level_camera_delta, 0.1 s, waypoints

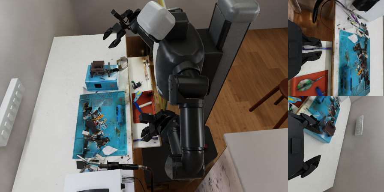R -262 902 1138, -72 57 -39, -47 0 88, 92. L -9 1124 557, -53 85 -6, -11 1 99, 16. Camera 1107, 0 79 61, 100 0 0

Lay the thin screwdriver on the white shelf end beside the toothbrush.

L470489541507488458499
